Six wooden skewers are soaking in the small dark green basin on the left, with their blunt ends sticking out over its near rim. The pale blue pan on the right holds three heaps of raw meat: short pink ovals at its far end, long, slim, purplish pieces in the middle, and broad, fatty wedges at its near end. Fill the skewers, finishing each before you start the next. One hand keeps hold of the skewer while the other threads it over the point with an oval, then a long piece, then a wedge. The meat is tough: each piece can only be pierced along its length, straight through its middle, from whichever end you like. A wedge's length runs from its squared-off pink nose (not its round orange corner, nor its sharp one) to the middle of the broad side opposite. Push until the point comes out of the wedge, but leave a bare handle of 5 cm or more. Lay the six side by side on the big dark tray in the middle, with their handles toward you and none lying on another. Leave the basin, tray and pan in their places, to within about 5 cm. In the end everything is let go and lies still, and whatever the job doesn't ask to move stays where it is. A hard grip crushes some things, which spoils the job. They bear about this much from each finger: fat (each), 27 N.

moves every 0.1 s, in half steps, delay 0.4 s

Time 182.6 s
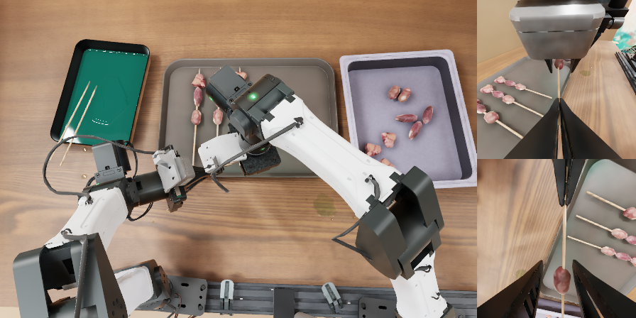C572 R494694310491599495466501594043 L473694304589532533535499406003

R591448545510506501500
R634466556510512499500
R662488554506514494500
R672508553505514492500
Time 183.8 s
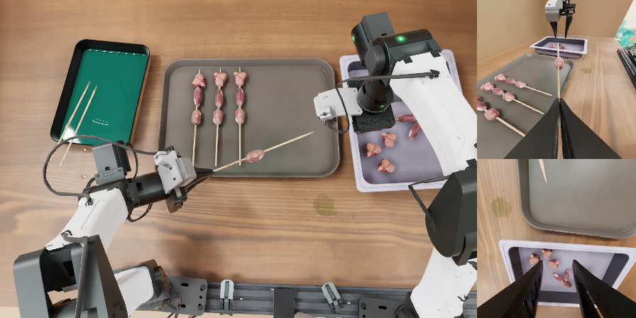C572 R552692329498600499490501600043 L473695304588534533536499407003

R542562527
R509546517
R496538504496496500500
R496530500
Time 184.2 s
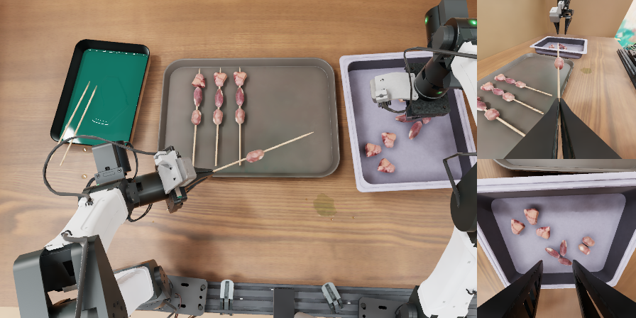C572 R577696337500600500500500600043 L473695304588534533536499407003

R494528498494498500500
R494524498494498500500
R496524498494498500500
R496524498
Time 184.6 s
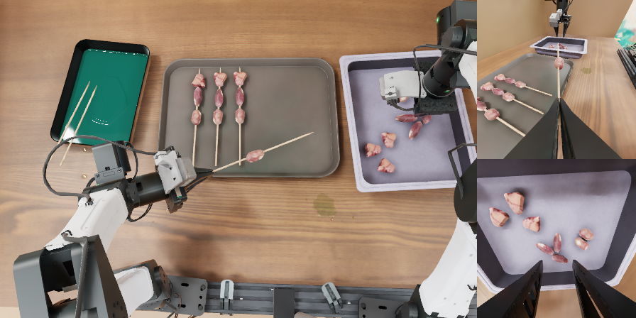C572 R581699340501600503500497600043 L473695304588534533536499407003

R494522498
R494516498
R496506500
R496500502
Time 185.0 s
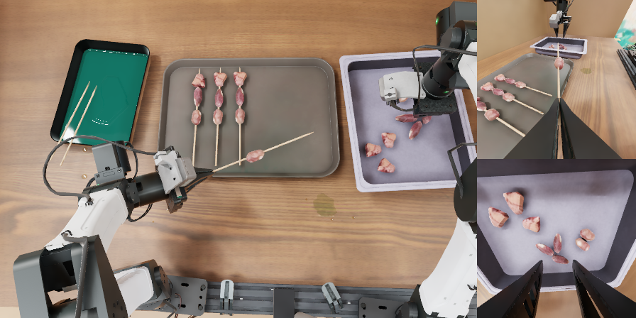C572 R581700340501600502500498600043 L473695304588534533536499407003

R496500502
hold
hold
hold
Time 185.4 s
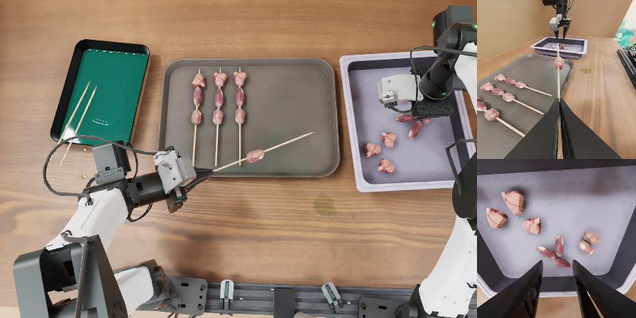C572 R581703339501600500500500600043 L473695304588534533536499407003

hold
R500500500500500500494
R502500500500500498494
R500510502500500496500
R498518502498498494500
R496534498497498492500
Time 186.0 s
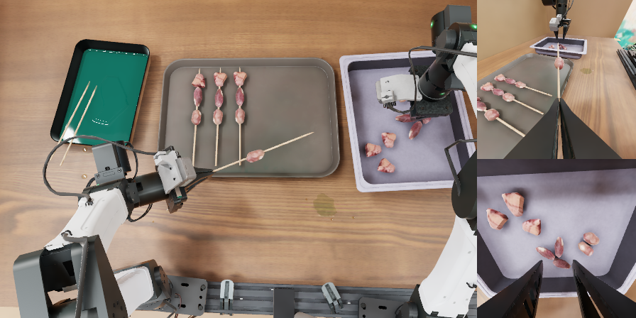C572 R581703340501600500499500600041 L473695304588534533536499407003

R496544498497496492500
R500550496496498496500
R502552494
R504544494
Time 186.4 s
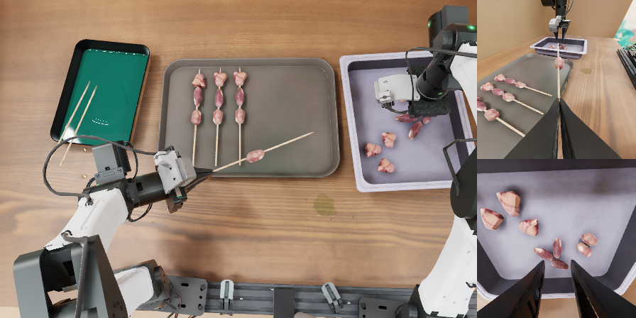C572 R580704341503600501498499600038 L473695304588534533536499407003

R504536494
R504524496
R504520496
R504512496
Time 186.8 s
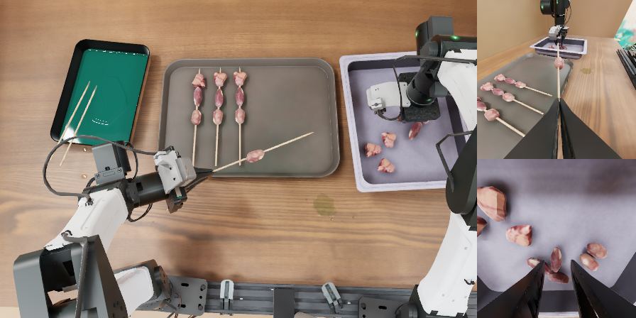C572 R580713341505600501497499600038 L473695304588534533536499407003

R504508496500502498500
R504504496
R504502496
R504498496
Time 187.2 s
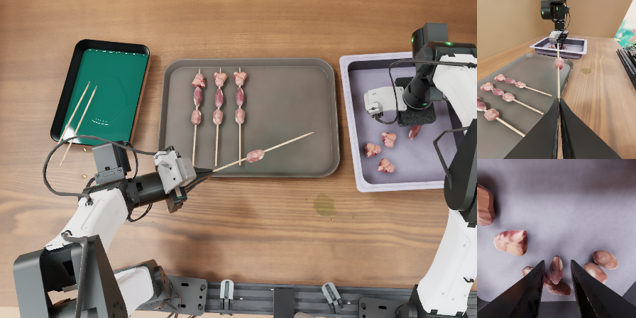C572 R580717341505600501497500600038 L473695304588534533536499407003

R504498498
R502498498
R502496500
R502496500
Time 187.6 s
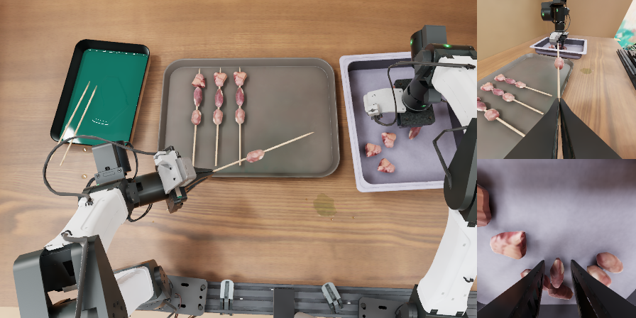C572 R580718341505600500497500600038 L473695304588534533536499407003

R502496500
R502496500
R502496500
R502494502
R502494502
R502494502
R502494502502500500473
R502494502502500500473
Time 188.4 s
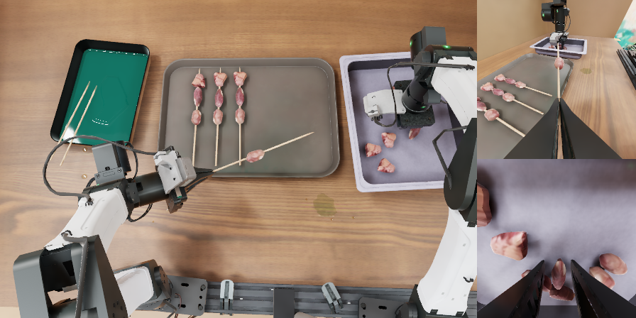C572 R580718340506600500497500600038 L473695304588534533536499407003

R502494502502500500487
R502494502502500500490
R502494502502500500490
R502494502502500500490
R502490506
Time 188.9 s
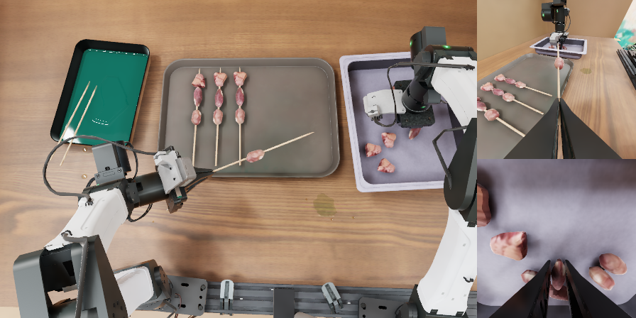C572 R580718340506600500497500600021 L473695304588534533536499407003

R501484512506500500490
R501466516508500501490
R501448518508498501490
R495410518508490501490
R489378517510482501490
R448372500510468503490
R405380481508456505490
R355420459504450504490
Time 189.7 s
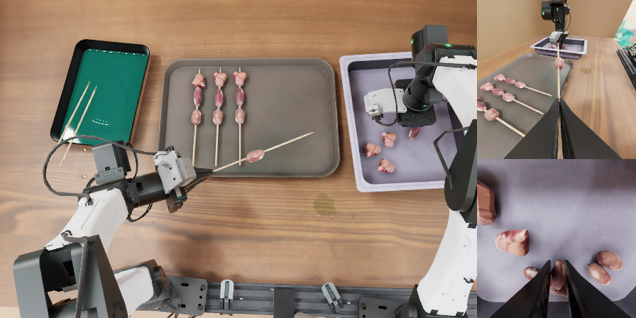C572 R580716340506600499497501600021 L473695304588534533536499407003

R329452451504450506490
R332478439498460506490
R344492438494468506490
R377498457494482506490
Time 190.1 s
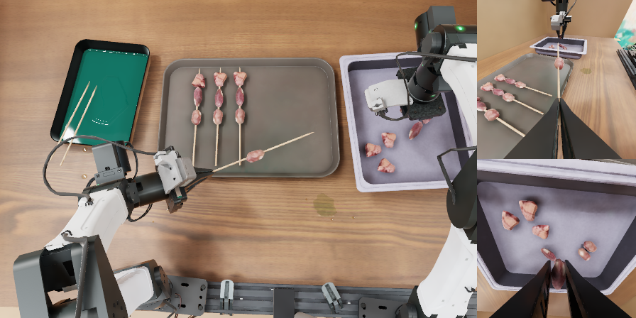C572 R573698337506600501484500599021 L473695304588534533536499407003

R402500471496492506490
R429500485496498506490
R440500491
R454500499
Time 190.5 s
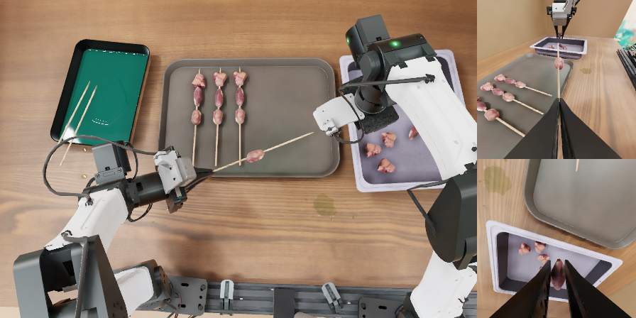C572 R546693329504600504460498592021 L473695304588534533536499407003

R466504501
R476510500
R480512500496498504490
R480512500496498504490
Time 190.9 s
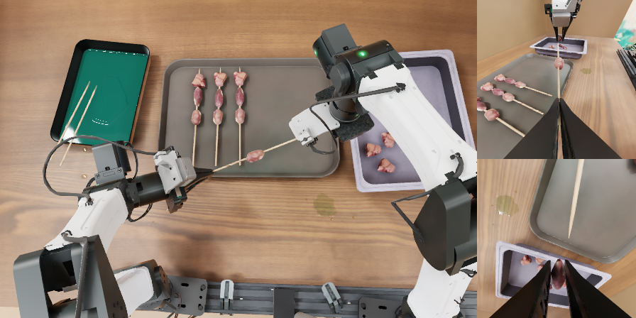C572 R536692326504600503457498590021 L473695304588534533536499407003

R480512500494498504490
R480512498494498504490
R482510501
R488508499
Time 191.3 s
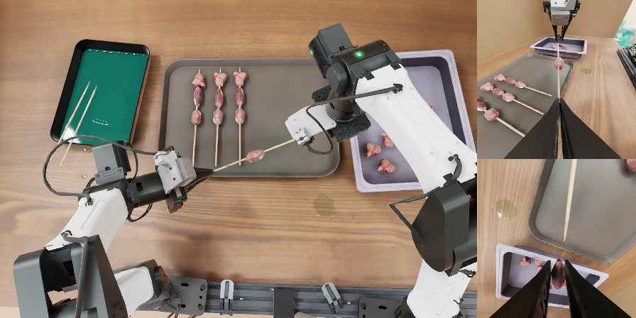C572 R535692326503600504458498591021 L473695304588534533536499407003

R494504502
hold
hold
hold
